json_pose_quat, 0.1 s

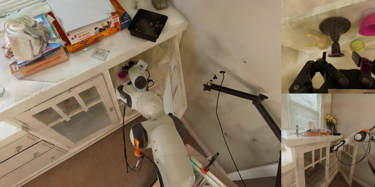R 740 -481 88, 68 -42 -60, 53 85 0, 70. Camera 176 13 1138, 31 -32 -90, -72 -69 0
{"arm": {"position": [0.740, -0.481, 0.088], "rotation": [0.432, 0.244, 0.860, -0.122], "gripper": 0.070}}

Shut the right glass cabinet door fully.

{"arm": {"position": [0.730, -0.474, 0.096], "rotation": [0.431, 0.244, 0.860, -0.121]}}
